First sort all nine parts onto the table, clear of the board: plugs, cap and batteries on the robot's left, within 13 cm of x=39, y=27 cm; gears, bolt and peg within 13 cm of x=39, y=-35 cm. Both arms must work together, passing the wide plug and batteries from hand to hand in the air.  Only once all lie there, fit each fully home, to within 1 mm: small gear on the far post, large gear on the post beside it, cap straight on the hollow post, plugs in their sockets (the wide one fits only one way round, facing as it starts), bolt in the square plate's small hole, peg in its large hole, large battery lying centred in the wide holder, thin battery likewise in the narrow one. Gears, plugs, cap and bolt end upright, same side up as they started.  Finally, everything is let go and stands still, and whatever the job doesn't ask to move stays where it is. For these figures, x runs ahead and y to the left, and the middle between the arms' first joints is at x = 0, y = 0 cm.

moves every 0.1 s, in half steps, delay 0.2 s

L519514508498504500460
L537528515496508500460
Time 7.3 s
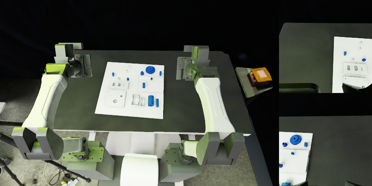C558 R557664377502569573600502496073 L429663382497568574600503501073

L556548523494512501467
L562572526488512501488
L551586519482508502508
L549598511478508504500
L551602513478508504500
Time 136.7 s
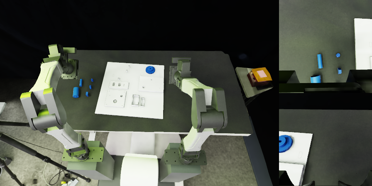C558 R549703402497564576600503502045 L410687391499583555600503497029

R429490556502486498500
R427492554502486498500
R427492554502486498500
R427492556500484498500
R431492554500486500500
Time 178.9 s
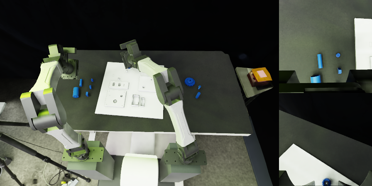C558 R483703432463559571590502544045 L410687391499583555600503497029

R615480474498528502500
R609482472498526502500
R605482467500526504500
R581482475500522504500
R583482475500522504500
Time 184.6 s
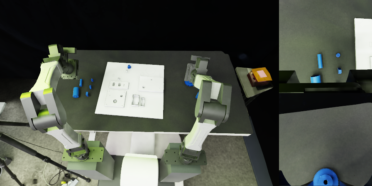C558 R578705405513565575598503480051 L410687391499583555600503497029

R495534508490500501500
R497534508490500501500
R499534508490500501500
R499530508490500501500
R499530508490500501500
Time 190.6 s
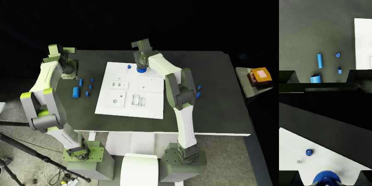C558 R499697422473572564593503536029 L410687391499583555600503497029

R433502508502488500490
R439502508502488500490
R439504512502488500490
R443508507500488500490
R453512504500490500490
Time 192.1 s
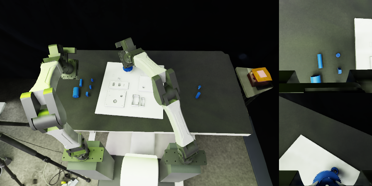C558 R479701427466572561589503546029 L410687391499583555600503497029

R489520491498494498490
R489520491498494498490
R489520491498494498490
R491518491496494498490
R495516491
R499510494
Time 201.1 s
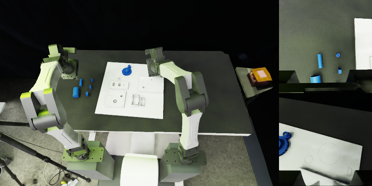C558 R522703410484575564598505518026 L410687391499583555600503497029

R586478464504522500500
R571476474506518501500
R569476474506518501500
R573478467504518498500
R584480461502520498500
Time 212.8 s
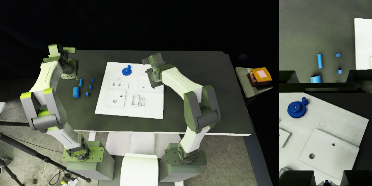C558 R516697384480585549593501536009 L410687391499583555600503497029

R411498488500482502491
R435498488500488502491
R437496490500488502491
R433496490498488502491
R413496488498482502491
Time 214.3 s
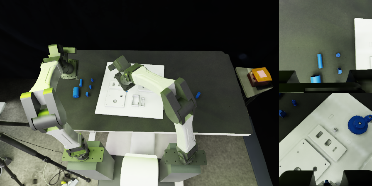C558 R477699380468586539579501562009 L410687391499583555600503497029

R472518493500490504491
R478518496500490504491
R481520492498490502491
R481524488498488502491
R481520488498490502491
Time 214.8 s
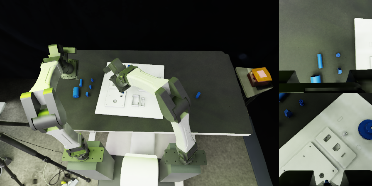C558 R474702380467586538576501564009 L410687391499583555600503497029

R485520487498490502491
R489524485496492502491
R491522485496494502491
R494522481496494502491
R496522482494494499491
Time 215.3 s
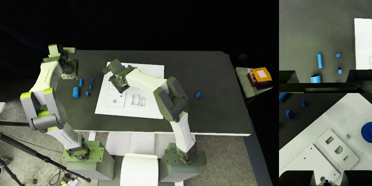C558 R472703381465585539575501566009 L410687391499583555600503497029

R498522480494494499491
R498522480494494499491
R498522480494494499491
R496516482494496499491
R495510489
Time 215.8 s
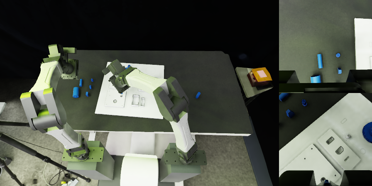C558 R472705380465586538574501567009 L410687391499583555600503497029

R496504496
hold
hold
hold
R502502500
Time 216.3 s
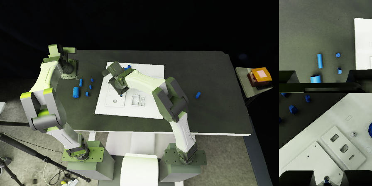C558 R471706378464586536573502568009 L410687391499583555600503497029

R500504500
R502506500
R500506500
R500506500
R500506500500500500491
R500506500
R500506500498500498491
R500506500
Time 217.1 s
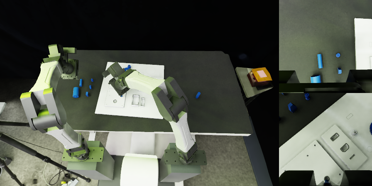C558 R471707378464587535573502568009 L410687391499583555600503497029

hold
R500504502
R500506500
R500508502
R498508502
R498508504
R497508506
R495508506
R495508508
R493508507
R493508507
R493508507
R495508508
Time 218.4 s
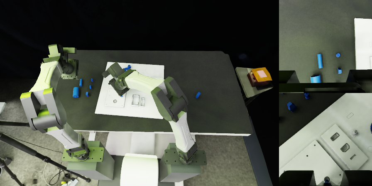C558 R471708378465587535573502568009 L410687391499583555600503497029

R495508506
R495508506
R495508506
R498508502
R498496502
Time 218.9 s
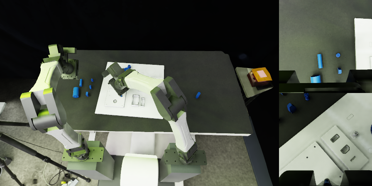C558 R471710379465587535573502568009 L410687391499583555600503497029

R498490504
R498490504
R498490504
R498490504
R498490504
R498492502
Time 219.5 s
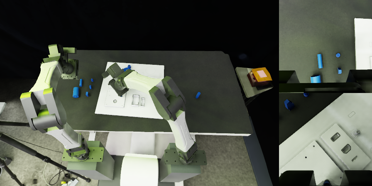C558 R471710379466588534573502568009 L410687391499583555600503497029

R498494502
R498494502
R498494502
R498494502
R498494502
R498494502
R498494502
R498494502
R498494502
R498494502
R498494502
R498496502
R498496502
R498496502
R500498500
R502504498
R502504496
R504506496500500500491
R507506495
R507508493
R507508493
R507508493
R507510493
R507510493
R507508493
R507506493
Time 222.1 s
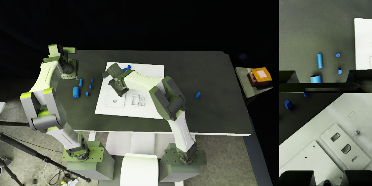C558 R471710379465587535573502568009 L410687391499583555600503497029

R507506495
R507506495
R507506495
R505506494
R505504494
R505504494
R504504496
R504504496
R504504496
R504504496
R504504496
R504504496
R502504496
R502504496
R502504498
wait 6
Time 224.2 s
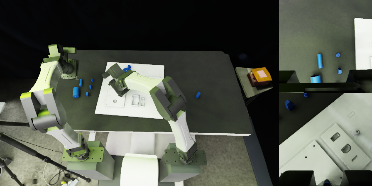C558 R471710379465587535573502568009 L410687391499583555600503497029

R500502498498500498518
R500502498498500498518
R500502500498500498516
R487492515506500505500
R485490515506500505500
R487490515506500505500
R489492513
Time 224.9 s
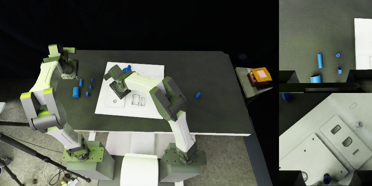C558 R473712376467589532573502568026 L410687391499583555600503497029

R489492511
R489478511507500507500
R491468507511500511500
R496460504513500511500
R505454494511500511500
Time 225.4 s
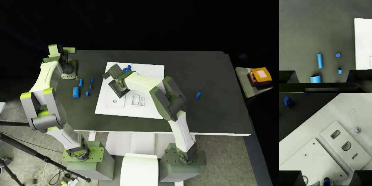C558 R471710379464586536573502568026 L410687391499583555600503497029

R511448491511500509500
R511448491511502509500
R537452491507510507500
R563456492506518503500
R587468492504526500500
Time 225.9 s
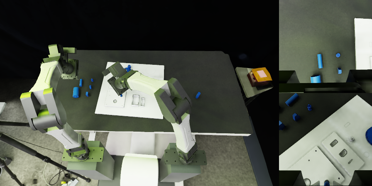C558 R470702379458581542573502568026 L410687391499583555600503497029

R603478495504532500500
R613488498504534500500
R613494498504536500500
R611498496504534500500
R611498494506534499500
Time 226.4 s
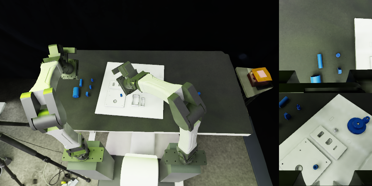C558 R485698377463579549582502558026 L410687391499583555600503497029

R587500496504528498500
R585500494504528498500
R591500492504528500500
R607502490502532498500
R587500494504528498500
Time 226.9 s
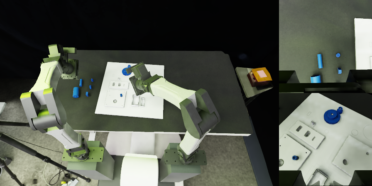C558 R501698376470577556589502545026 L410687391499583555600503497029

R583500492504528498500
R591504488504528500500
R608506486502532500500
R585504490502526498500
R581506487502524498500
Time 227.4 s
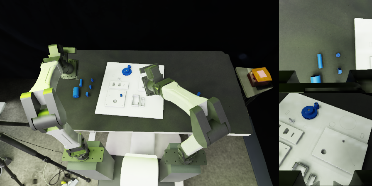C558 R517697376480576562595501530026 L410687391499583555600503497029

R588508484502526498500
R604510481502530498500
R580506485502524498500
R578506483502522498500
R586510482502524498500
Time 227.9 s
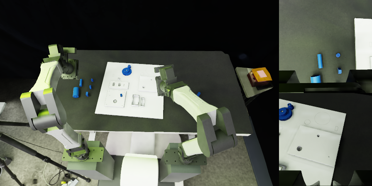C558 R533697376489574566599501514026 L410687391499583555600503497029

R600512479502528498500
R576510481500520498500
R574510479500518500500
R580510479500520500500
R593512476500522500500
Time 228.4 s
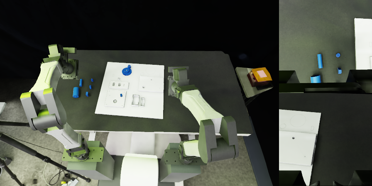C558 R547696375500572569600501498026 L410687391499583555600503497029

R568512478500516498500
R566514476500514500500
R572514476500516500500
R587512476500522500500
R564512476500516500500
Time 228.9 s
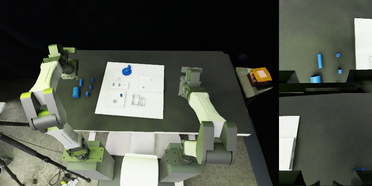C558 R564697374511571570599502483026 L410687391499583555600503497029

R554514477500512500500
R548518478498510500500
R548518478498512502500
R540522480496510502500
R532524481496508502500
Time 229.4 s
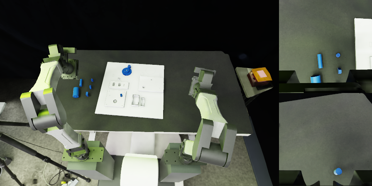C558 R577696373519568570596502472026 L410687391499583555600503497029

R522526482494504501500
R515530485494504501500
R511534487494502501500
R511538487494504503500
R511542485492504503500
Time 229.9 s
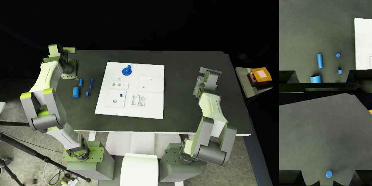C558 R581696374522567571595503468026 L410687391499583555600503497029

R511544485490504503500
R510540483492504503500
R508534481492504503500
R504528478492502501500
R502528478492502503500
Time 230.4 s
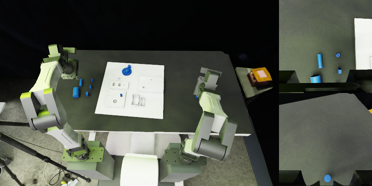C558 R583698375523567570594503467026 L410687391499583555600503497029

R502528478492502503500
R502528478492502503500
R502522482494502501500
R501514490
R500506496
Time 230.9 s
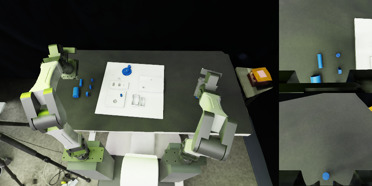C558 R583701373523569569594503466026 L410687391499583555600503497029

hold
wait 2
R504502518500500500506
R507502537500500500506
R507498535
R508488539504500498500
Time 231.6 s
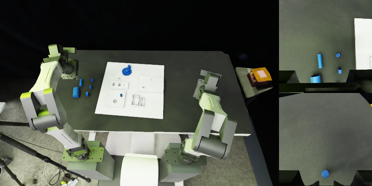C558 R583705373522572566594503466032 L410687391499583555600503497029

R510484543504500498500
R509494537500498500500
R507500529500498500500
R504492524
R504490522502498498500
